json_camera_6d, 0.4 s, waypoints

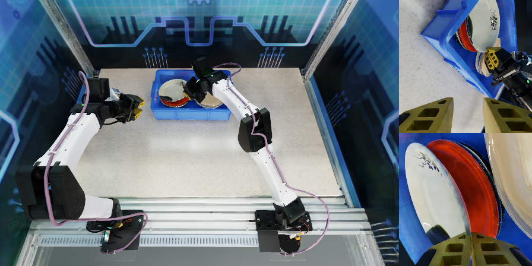R -59 -176 981, -53 9 84, 64 70 33, 3. L -222 -98 811, 49 -17 86, 41 -82 -40, 28. Camera 846, 0 -50 -87
{"right": {"position": [-0.059, -0.176, 0.981], "rotation": [0.562, -0.710, 0.424, 0.636, 0.699, 0.328], "gripper": 0.003}, "left": {"position": [-0.222, -0.098, 0.811], "rotation": [-0.768, -0.546, 0.334, 0.411, -0.821, -0.396], "gripper": 0.028}}

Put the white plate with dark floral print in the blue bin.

{"right": {"position": [-0.061, -0.180, 0.981], "rotation": [0.561, -0.716, 0.416, 0.628, 0.695, 0.349], "gripper": 0.000}, "left": {"position": [-0.222, -0.098, 0.811], "rotation": [-0.768, -0.547, 0.334, 0.412, -0.820, -0.396], "gripper": 0.028}}
